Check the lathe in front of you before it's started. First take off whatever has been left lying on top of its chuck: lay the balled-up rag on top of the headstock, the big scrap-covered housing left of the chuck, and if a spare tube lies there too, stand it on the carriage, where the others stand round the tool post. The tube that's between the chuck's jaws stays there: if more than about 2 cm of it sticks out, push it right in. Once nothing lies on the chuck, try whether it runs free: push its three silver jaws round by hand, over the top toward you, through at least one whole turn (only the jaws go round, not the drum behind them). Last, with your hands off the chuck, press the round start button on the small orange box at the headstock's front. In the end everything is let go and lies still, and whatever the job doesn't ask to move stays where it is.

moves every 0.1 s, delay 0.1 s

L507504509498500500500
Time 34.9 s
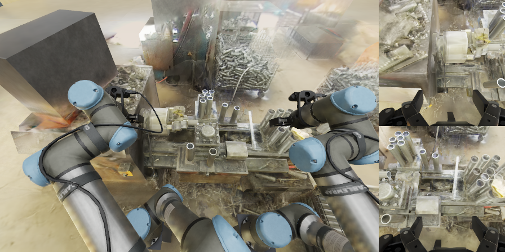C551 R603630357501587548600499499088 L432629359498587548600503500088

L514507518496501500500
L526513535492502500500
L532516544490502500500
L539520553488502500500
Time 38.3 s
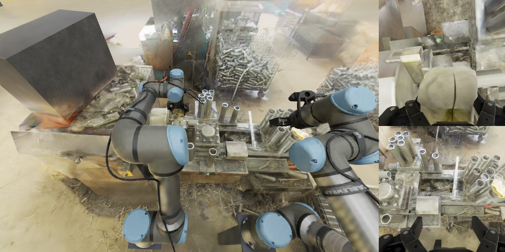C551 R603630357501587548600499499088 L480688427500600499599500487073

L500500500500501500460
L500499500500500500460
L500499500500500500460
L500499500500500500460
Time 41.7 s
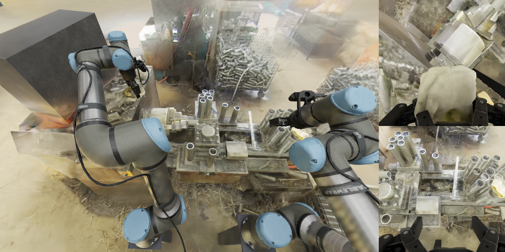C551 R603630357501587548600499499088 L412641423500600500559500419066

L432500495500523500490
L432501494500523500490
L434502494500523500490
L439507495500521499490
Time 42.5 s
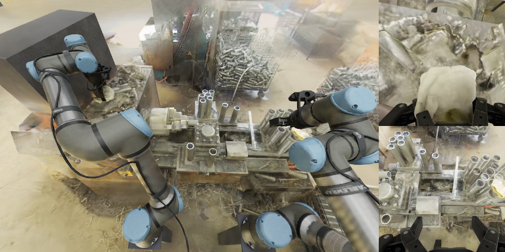C551 R603630357501587548600499499088 L372648421501600500516500401066

L496536499
L500527499
L500519499
L500509499
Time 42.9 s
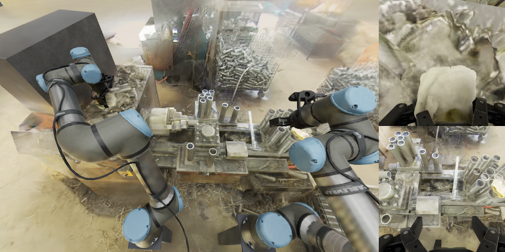C551 R603630357501587548600499499088 L372659421501600500515500401066

L500503500
hold
hold
hold
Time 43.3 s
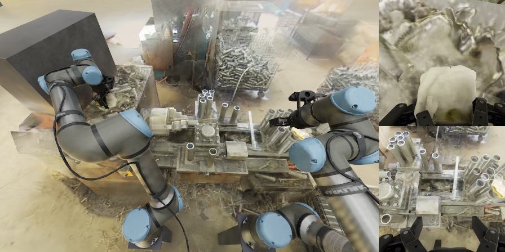C551 R603630357501587548600499499088 L372659421501600500515500401066

hold
R492504506499500501500 L500501499500500500523
R484508513497500501500 L500500499500500500523
R468516525494500502487 L500500500500500500523
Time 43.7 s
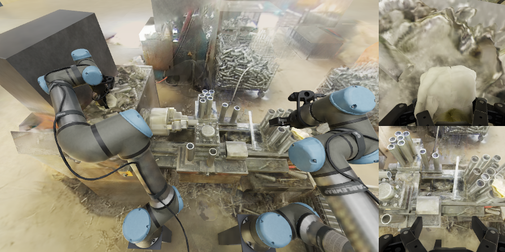C551 R600632360500589546600500499087 L372660421501600500515500401079

R460520532493500502487 L500498500500500500516
R450525540491499503477
R447526543491499503489
R444528545490499504479 L501489500
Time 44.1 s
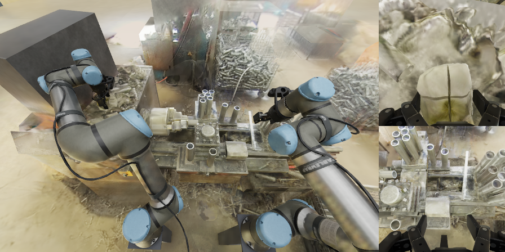C551 R585639372497593538600503500064 L372659421501600500515500401088

R444528544491500504489 L502478500
R444528544490500504479 L503460500
R444528544490500503489 L504453500
R445528544490500503479 L505450490500498499500
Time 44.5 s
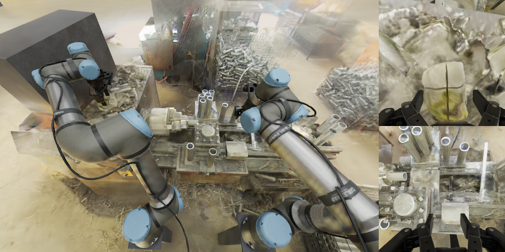C551 R565649388493596526600508500042 L372647421501600500515500401088

R445528544491499503489 L506454481501495497500
R444528544491499504479 L508467460502490494500
R444528544490499504489 L508476447504486492500
R445529544490500503480 L509490433504483491500
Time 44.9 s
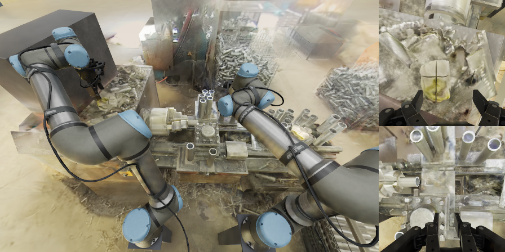C551 R543660407487598513599513499020 L375633406508600503528501404088

R446529543490500503490 L508495431505482490500
R450534539492500503483 L508498429505481490500
R455538534492500503492 L507498430505481490500
R468545524494500502490 L502500430504480488500
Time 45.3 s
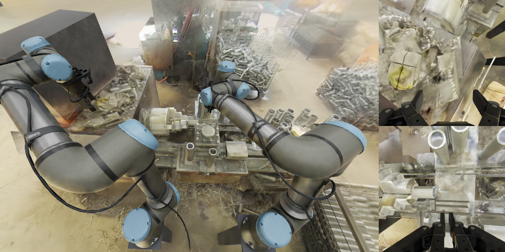C551 R528671420484599504599516498003 L377632383517598511547502412088

R477549517496500501500 L497501430504479487500
R489553507 L487503431504476484500
R493554503 L482504433504475483500
R497549500 L476506442504475483500
